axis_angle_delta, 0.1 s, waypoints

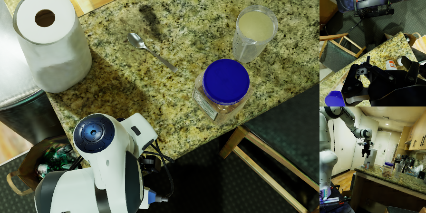R 445 57 169, -1 -12 -99, 9 99 -12, 88. Camera 294 -11 1252, 27 0 -96, 2 -100 0

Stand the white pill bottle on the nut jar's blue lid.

position: 3.5 1.0 -1.0
